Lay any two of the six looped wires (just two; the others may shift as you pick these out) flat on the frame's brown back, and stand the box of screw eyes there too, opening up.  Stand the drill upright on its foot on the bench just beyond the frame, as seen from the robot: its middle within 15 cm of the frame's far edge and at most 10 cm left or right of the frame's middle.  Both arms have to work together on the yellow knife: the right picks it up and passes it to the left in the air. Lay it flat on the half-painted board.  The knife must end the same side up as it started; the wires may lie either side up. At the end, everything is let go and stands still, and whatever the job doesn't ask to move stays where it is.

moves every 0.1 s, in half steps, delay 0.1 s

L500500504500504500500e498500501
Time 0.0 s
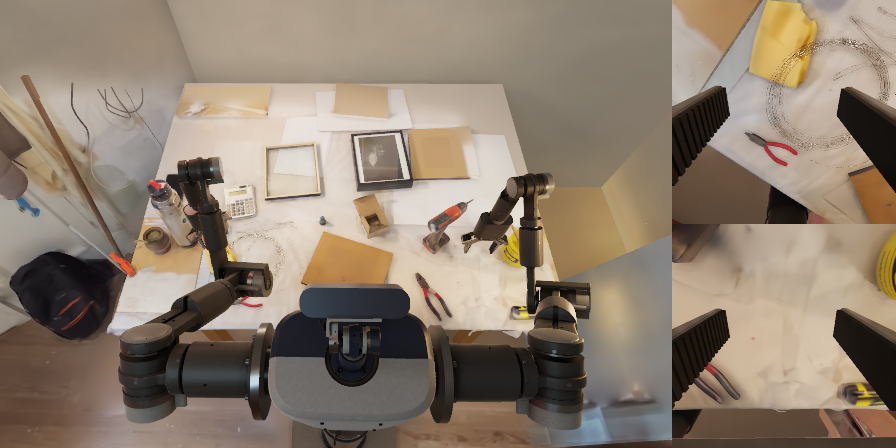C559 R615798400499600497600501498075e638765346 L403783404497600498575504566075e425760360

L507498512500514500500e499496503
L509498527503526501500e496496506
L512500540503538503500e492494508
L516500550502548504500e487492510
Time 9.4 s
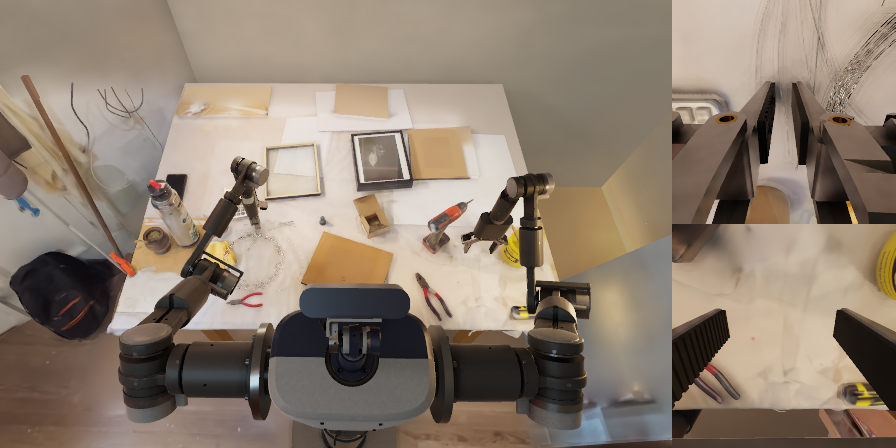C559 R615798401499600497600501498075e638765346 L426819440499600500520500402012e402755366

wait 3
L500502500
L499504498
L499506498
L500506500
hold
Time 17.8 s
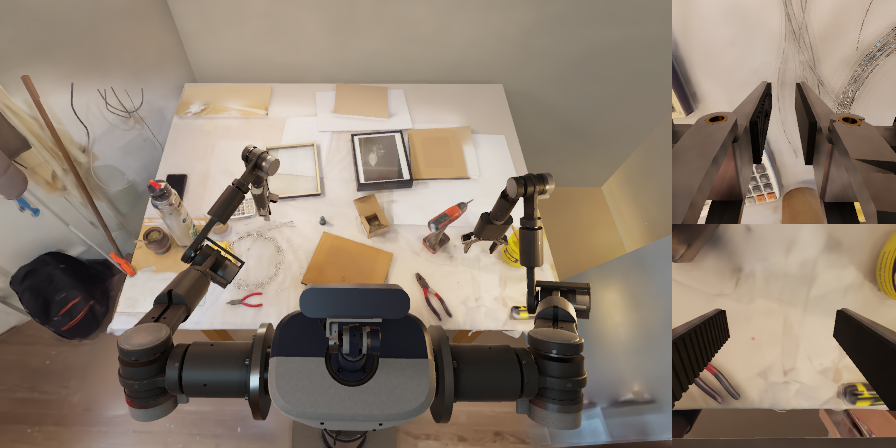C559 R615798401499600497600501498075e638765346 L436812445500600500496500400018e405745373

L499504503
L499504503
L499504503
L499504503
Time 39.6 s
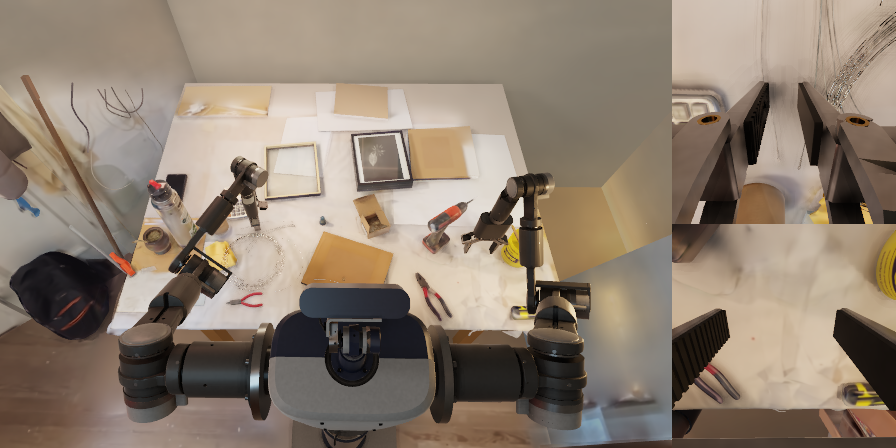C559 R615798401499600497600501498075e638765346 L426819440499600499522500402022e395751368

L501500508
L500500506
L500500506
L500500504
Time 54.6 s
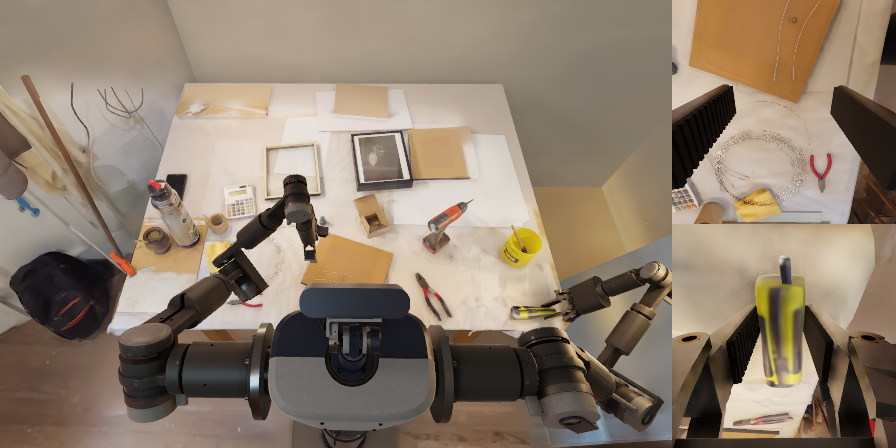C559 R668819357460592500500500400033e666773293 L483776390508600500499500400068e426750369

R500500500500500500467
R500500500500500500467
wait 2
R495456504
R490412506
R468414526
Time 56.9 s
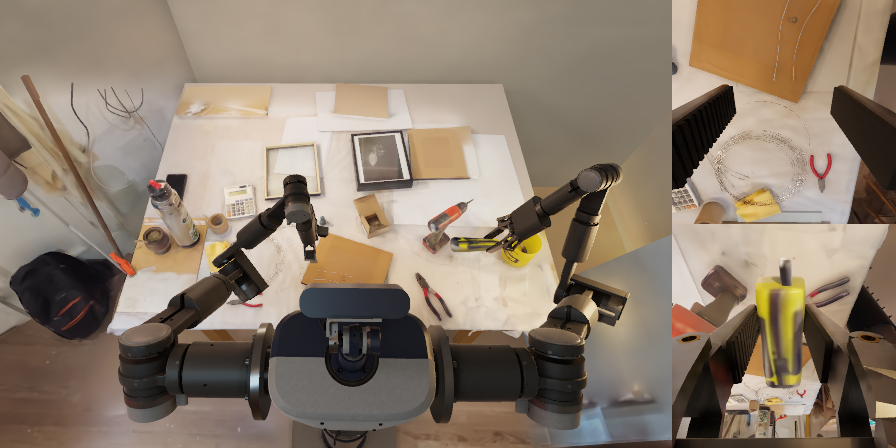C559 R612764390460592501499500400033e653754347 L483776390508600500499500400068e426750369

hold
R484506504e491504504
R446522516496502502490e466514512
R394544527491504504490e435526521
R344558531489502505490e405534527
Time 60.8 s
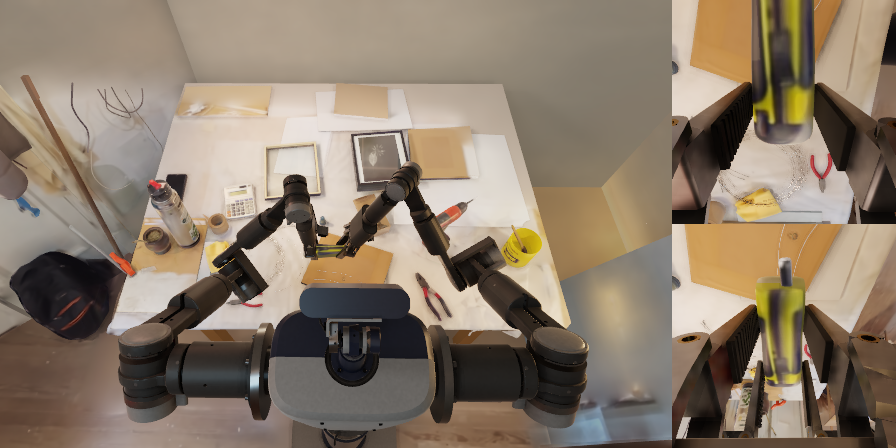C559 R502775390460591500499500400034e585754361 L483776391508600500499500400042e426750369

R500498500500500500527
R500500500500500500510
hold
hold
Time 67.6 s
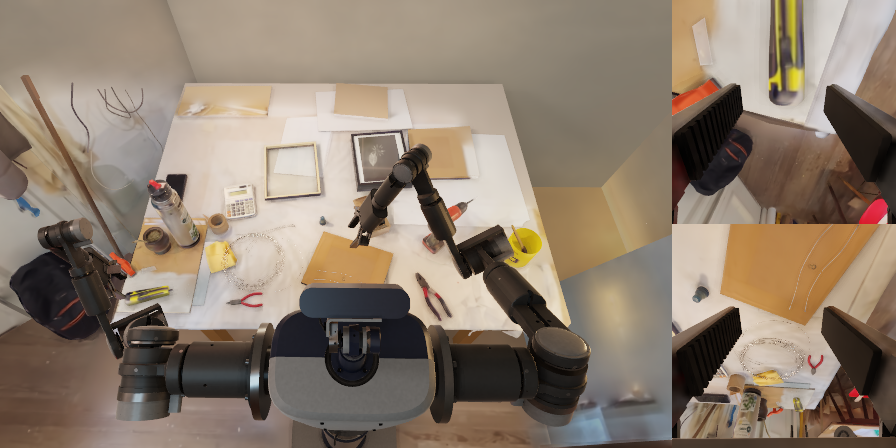C559 R512771401467594500509504401061e588746367 L332798369507600502524500403060e356770319

R544578586505480476500e503468518
R559580584504480474500e502468516
R568576575504480472500e502466516
R573570567502480473500e502468514
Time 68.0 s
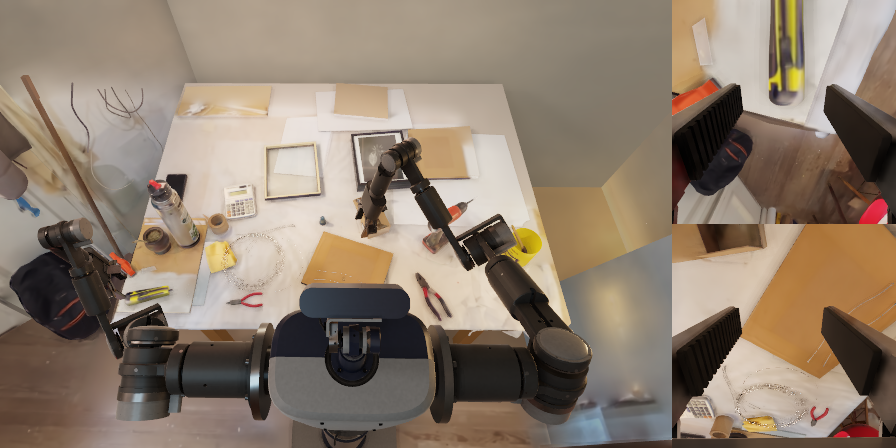C559 R521788419484599500527505404061e588740370 L332798369507600502524500403060e356770319

R572556552502484478500e503474512
R558540536499488483500e503482507
R537522521500492489500e500488504
R512506508e501494502
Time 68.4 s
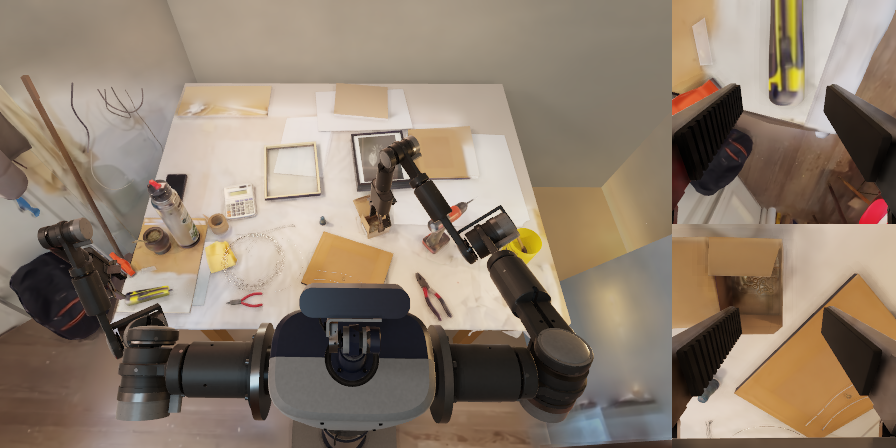C559 R535799429499600500538500408061e589735372 L332798369507600502524500403060e356770319

hold
hold
hold
hold
R500512500500500500483
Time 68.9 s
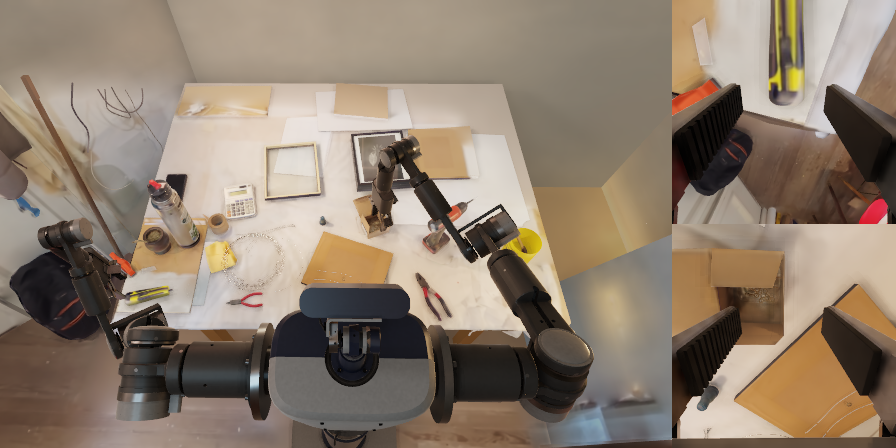C559 R536799430501600501539500408061e589734372 L332798369507600502524500403060e356770319

R499524498500500500483
R498528496498500501488
R497530499
R497530499
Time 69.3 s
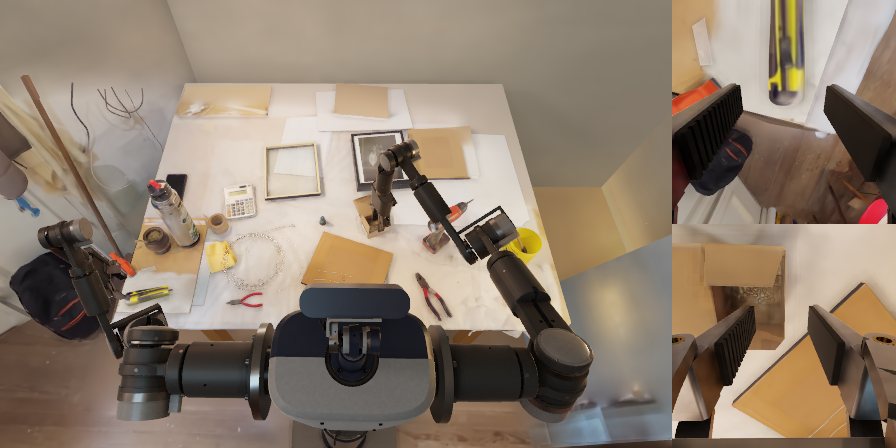C559 R535803430500600500539500408041e589736372 L332798369507600502524500403060e356770319

R498520496
R498518496
R499524498
R498528496
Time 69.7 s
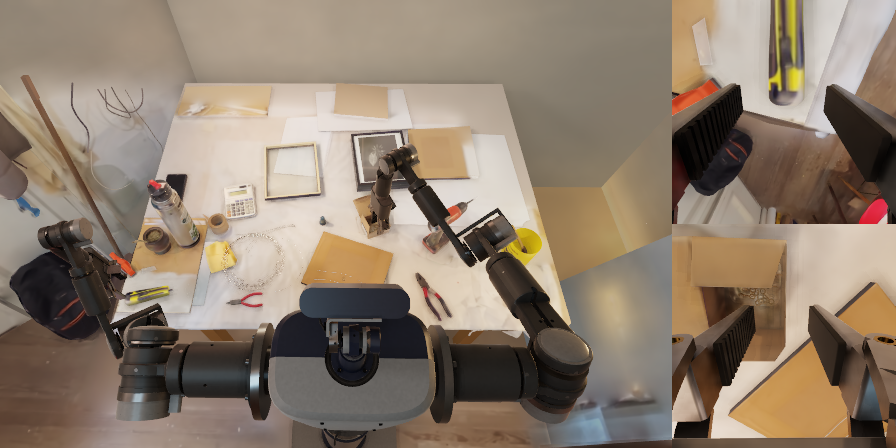C559 R535808430500600500539500408042e588738371 L332798369507600502524500403060e356770319

R497530497
R497530497
R498518496
R501506497500500500460
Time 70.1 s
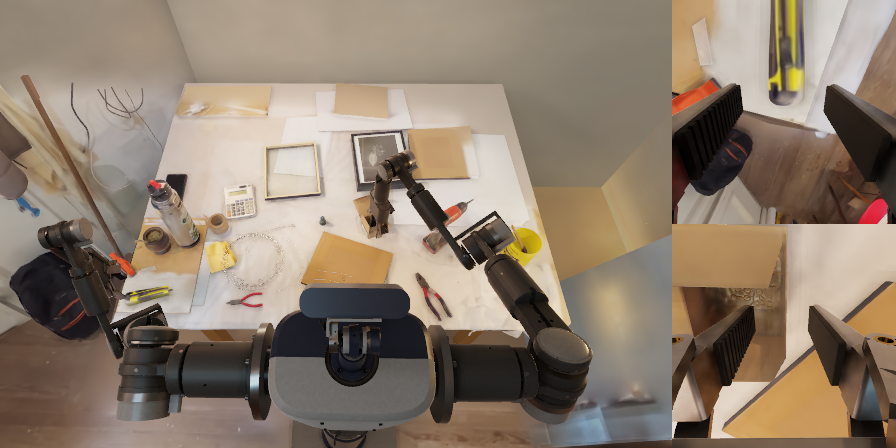C559 R534814430500600500539500408042e588740370 L332798369507600502524500403060e356770319

R500502500500500500460
R500502500500500500470
R500500500500500500490
hold
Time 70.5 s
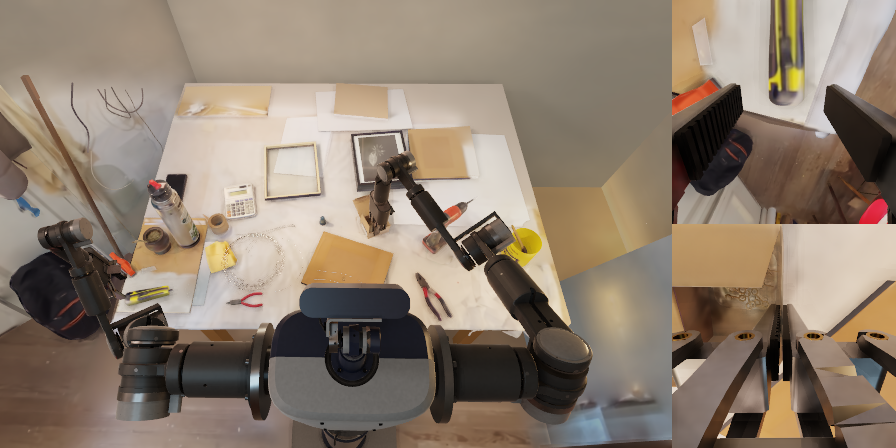C559 R534815429500600500539500408002e588740370 L332798369507600502524500403060e356770319

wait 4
R497466497
R492432492
R477430481
R465440467e494480507
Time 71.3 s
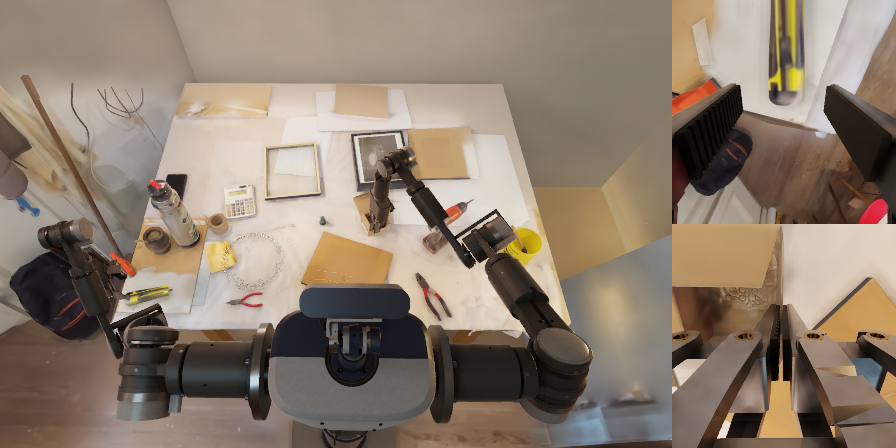C559 R534807428501600500538499408002e588738371 L332798369507600502524500403060e356770319

R474466478e498484505
R496490500
hold
hold
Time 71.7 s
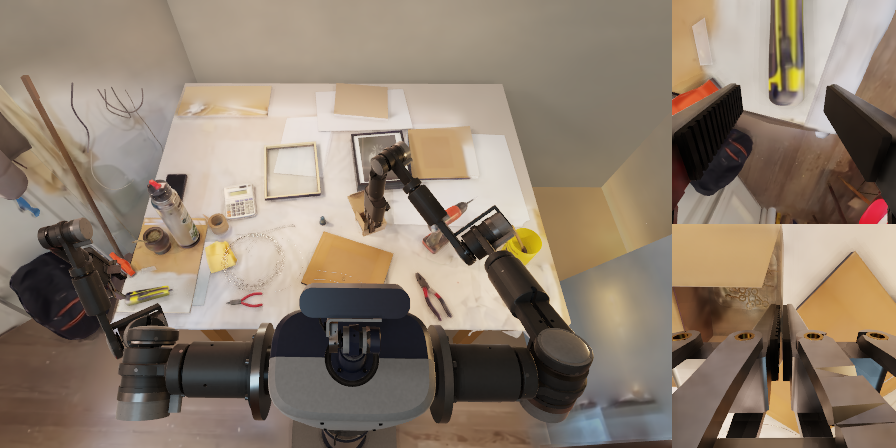C559 R529800424500600500539500408002e588736372 L332798369507600502524500403060e356770319

hold
R495498493503486501499e509502501
R487496469507452501498e531504502
R486504430508418499499e555506503
R499520390503402497498e569506504
R517532374498408494499e567506500
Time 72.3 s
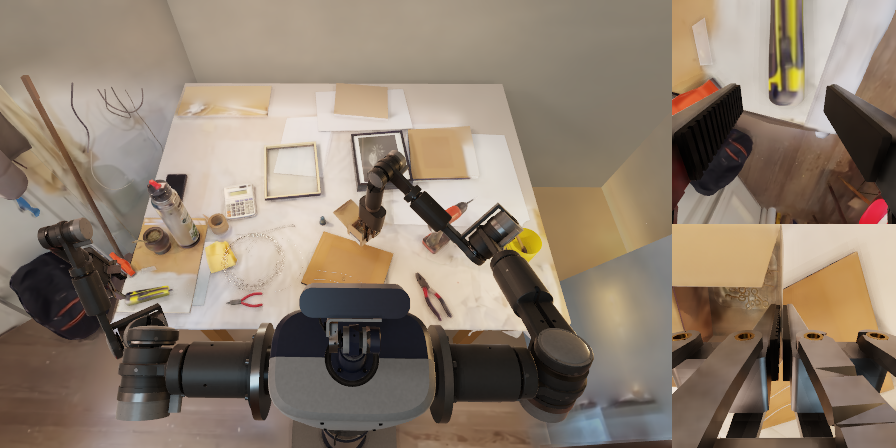C559 R526801412498600502576503435002e595737372 L332798369507600502524500403060e356770319

R523528404495438493499e546502500
R514514460498476496499e520500500
R504502494
hold
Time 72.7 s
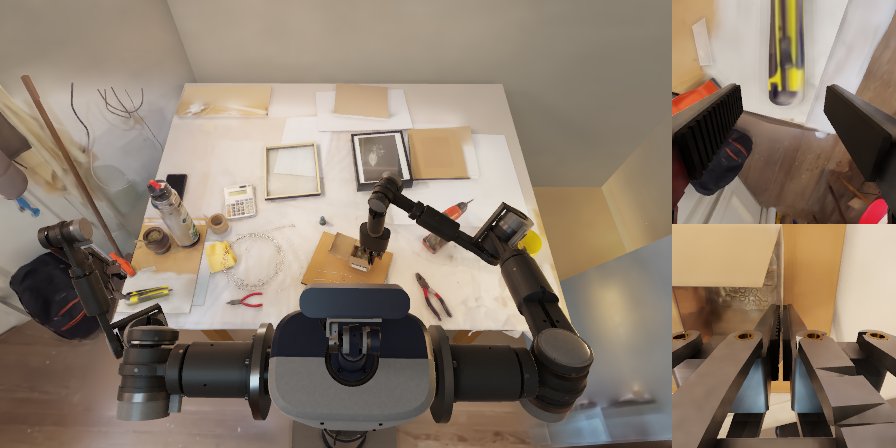C559 R529805396501600500594500467002e603737372 L332798369507600502524500403060e356770319

hold
hold
R500512500
R500524500
R502528499
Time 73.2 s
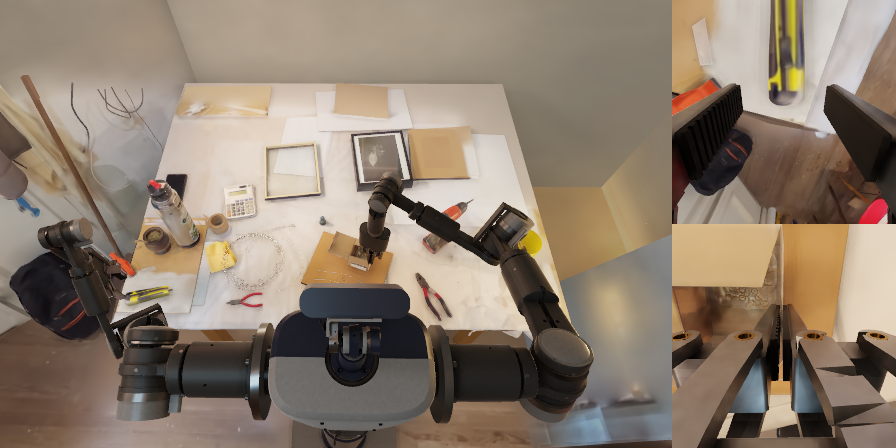C559 R528806397500600501594500467002e603738372 L332798369507600502524500403060e356770319

R502528499
R501524497
R501512497
R500504500
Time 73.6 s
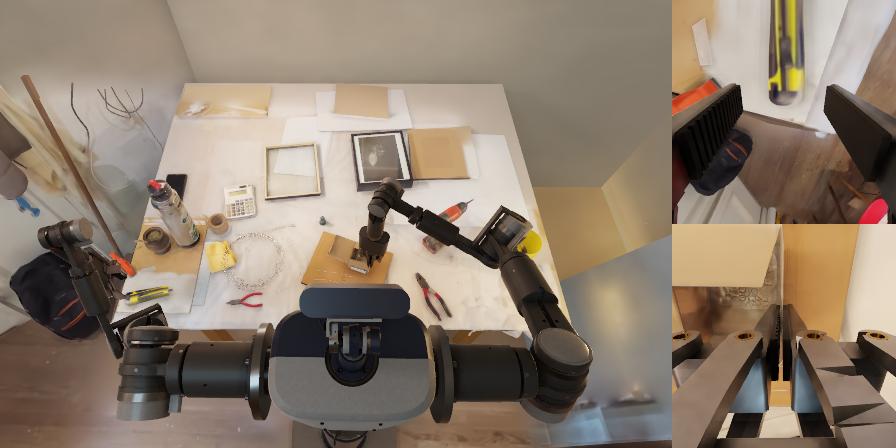C559 R528811396500600501594500467002e604740371 L332798369507600502524500403060e356770319

R500502500498498501529
R499500498498498501529
R500500500500500500523
R500500500500500500505
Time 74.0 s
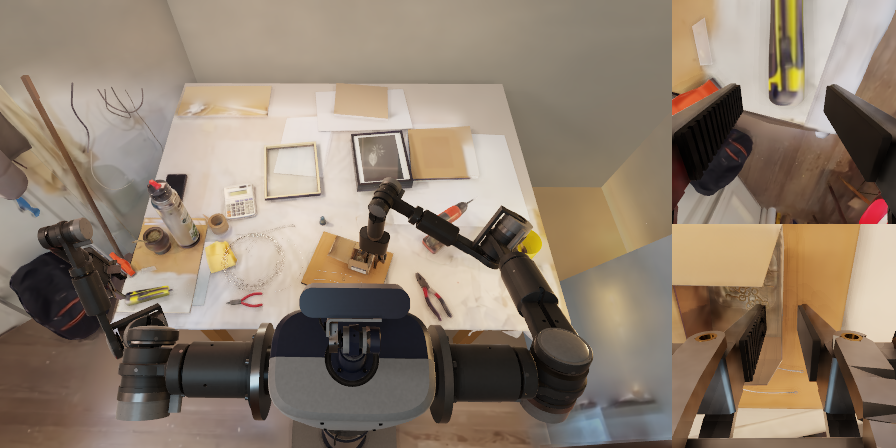C559 R528812397500600500595500468027e604740371 L332798369507600502524500403060e356770319

hold
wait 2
R500458500
R500416500
R514408514499508503540
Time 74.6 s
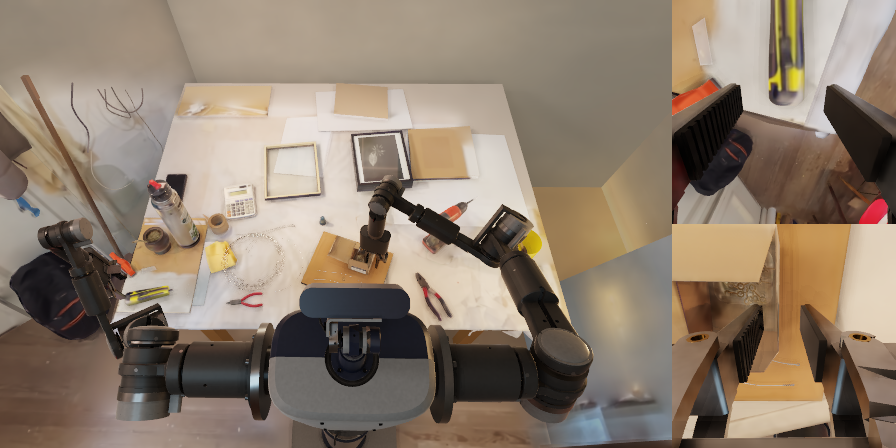C559 R529807396501600499594499467029e604738372 L332798369507600502524500403060e356770319

R531414522497514503540
R554428532493520505534
R568440539490526508515
R577444539490530508505
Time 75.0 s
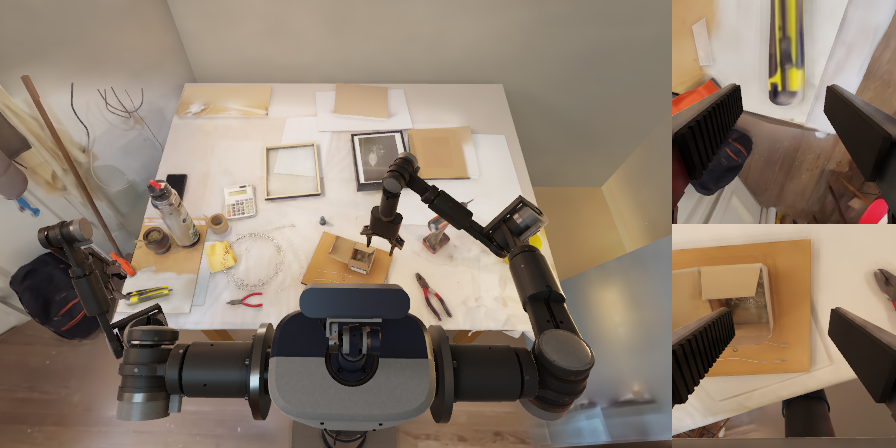C559 R536790400497600495590501457071e609730374 L332798369507600502524500403060e356770319

R577444539490530508500
R577444539490530508500
R577444539490530506500
R577446539490528506500
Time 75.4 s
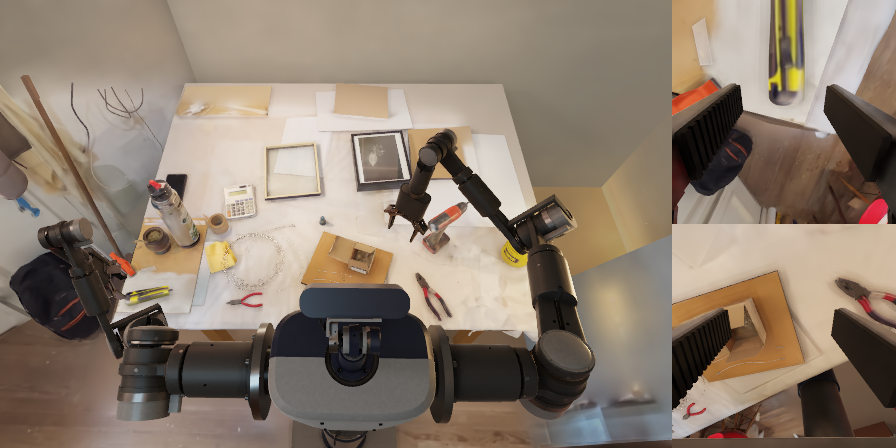C559 R552778407489599489579502438073e622726375 L332798369507600502524500403060e356770319

R575444540490528508500
R575442540490530508500
R574442538490530508500
R544468523495516504500
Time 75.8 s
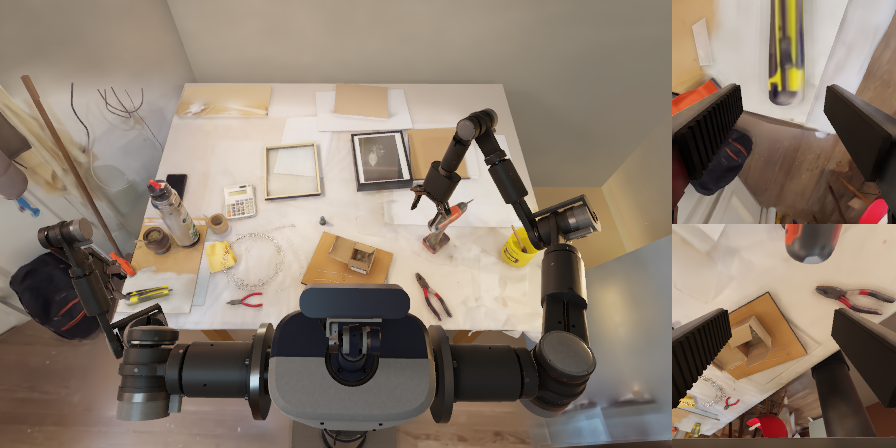C559 R568766415480597484564500423073e630720374 L332798369507600502524500403060e356770319

R514492507
hold
hold
R523512514e512498497
R581538544e537490489
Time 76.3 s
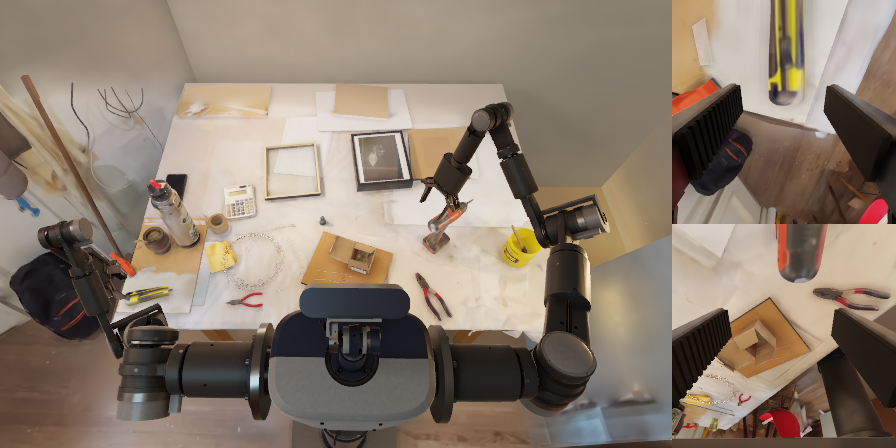C559 R572763418478596484560500420073e634717373 L332798369507600502524500403060e356770319

R631556560e555486481
R618546544e547488483
R557520517e524494490
R512504504
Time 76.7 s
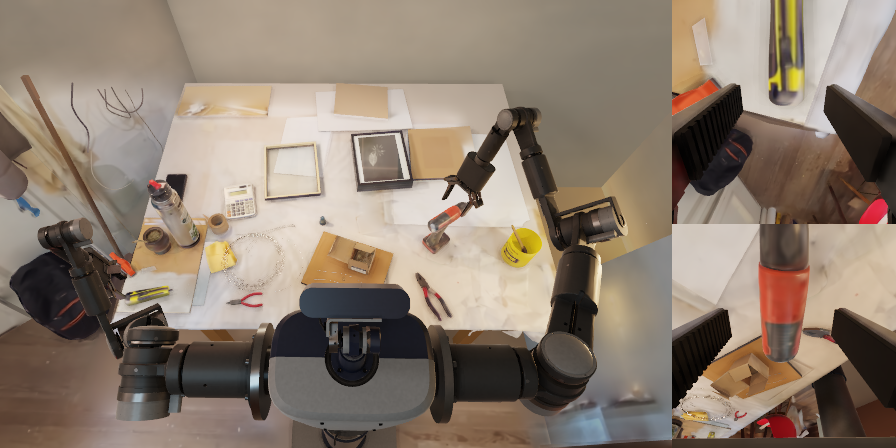C559 R593773427479596483560499420073e641715371 L332798369507600502524500403060e356770319

hold
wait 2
R492508497500504500500
R484516494
R483522490500504500500
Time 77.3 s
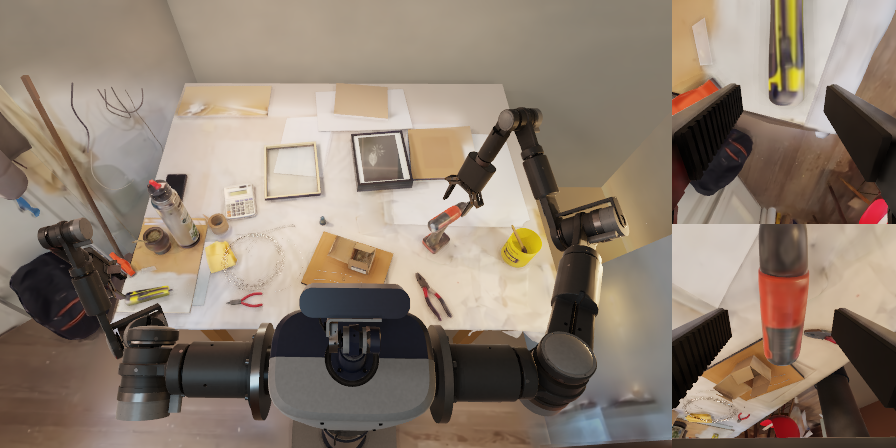C559 R593774427478596484558500419073e642716370 L332798369507600502524500403060e356770319

R483522490501506502500
R485520491501504502500
R492524492
R493526494
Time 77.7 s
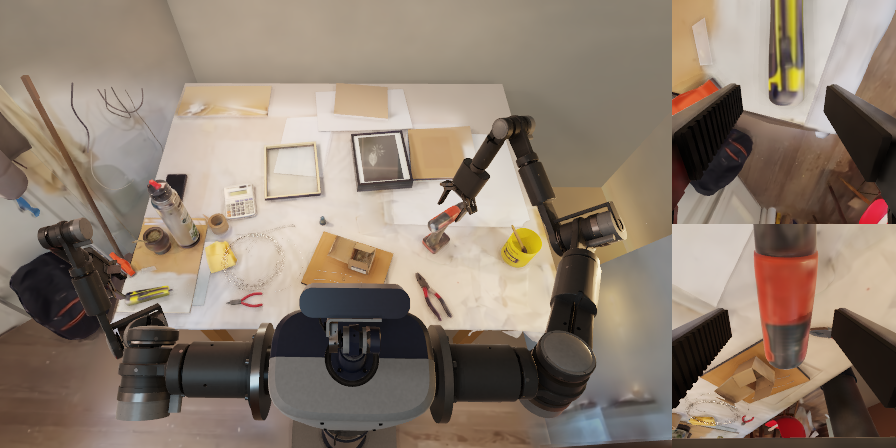C559 R589778425477596485556500417073e643720369 L332798369507600502524500403060e356770319

R493528494
R493528494
R493528494
R498518496
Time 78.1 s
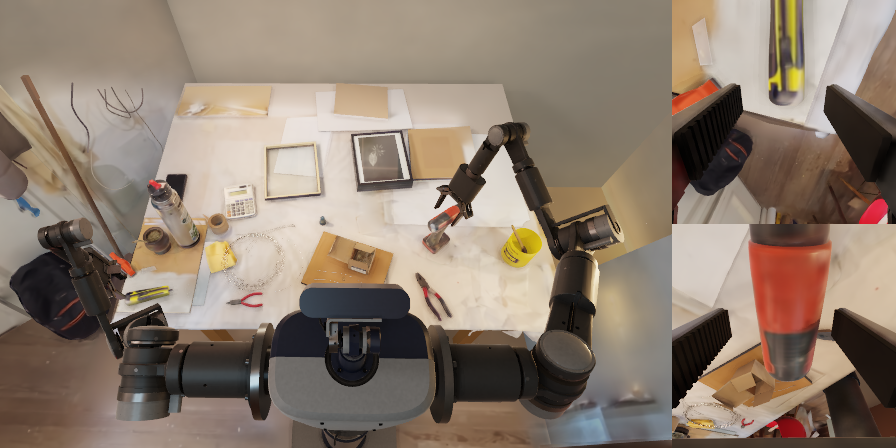C559 R587783424477596485556501417073e643723368 L332798369507600502524500403060e356770319

R501506497499500498460
R500502500500500500460
R498500501500500500460
R500498500500502500460
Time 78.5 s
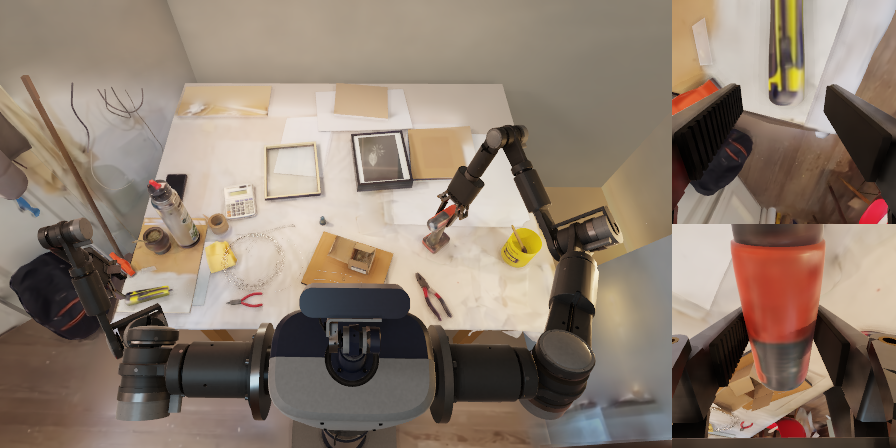C559 R587785424477596485556500417044e643724368 L332798369507600502524500403060e356770319

R499500498500500500460
R500502500500500500460
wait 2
R494470502
R489438505
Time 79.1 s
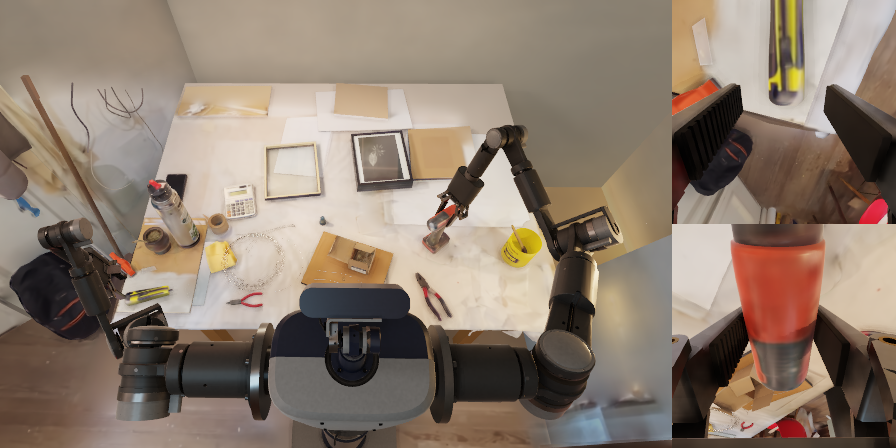C559 R588785424478596485555500417044e642723369 L332798369507600502524500403060e356770319

R468434511
R449442519
R465468510
R487488505
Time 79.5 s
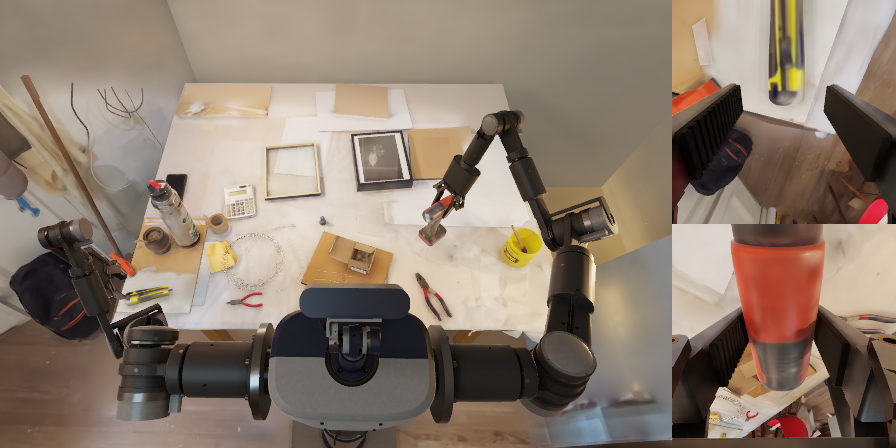C559 R581773426478596485556500417044e638718372 L332798369507600502524500403060e356770319

hold
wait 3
R487500505500504500490e491498504
R455502521500514500490e469494513
R413504541499524503490e438488522
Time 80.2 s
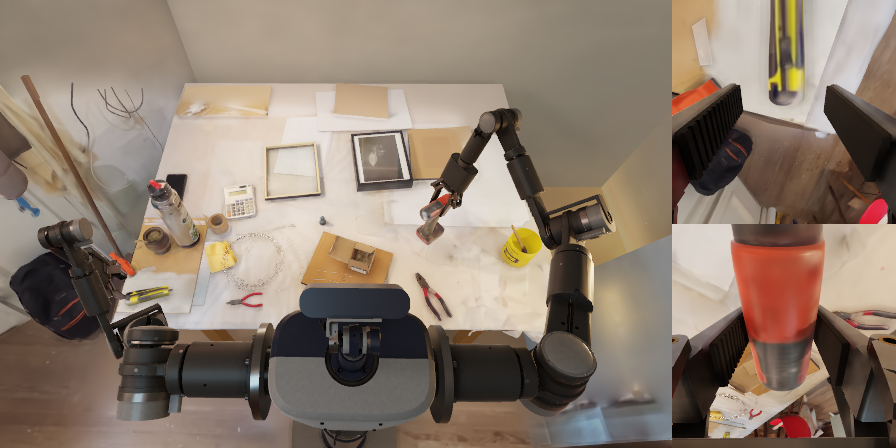C559 R578773427477596486553500415044e634717373 L332798369507600502524500403060e356770319

R374506552497534503490e408480528
R347508555496542502490e386474528
R332508550498544501490e373468523
R329508541500546500490e368466512
